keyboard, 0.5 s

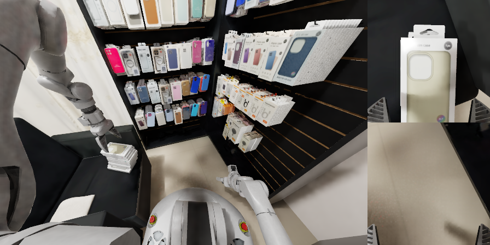R 280 851 365, 3 88 47, 100 1 -8, 119. L -455 481 427, 0 100 1, 18 -1 98, 101. Base. Head 4 38. Camera 683, -3 62 79, 100 5 0

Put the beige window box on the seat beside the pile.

L> a1 f42
